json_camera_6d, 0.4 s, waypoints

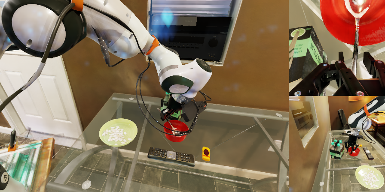R 111 107 756, -27 63 73, -76 33 -56, 39. Camera 544, 1 -86 -51
{"arm": {"position": [0.111, 0.107, 0.756], "rotation": [0.592, 0.709, -0.384, -0.758, 0.327, -0.565], "gripper": 0.039}}

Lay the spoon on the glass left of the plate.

{"arm": {"position": [0.109, 0.105, 0.754], "rotation": [0.594, 0.706, -0.385, -0.756, 0.328, -0.566], "gripper": 0.040}}
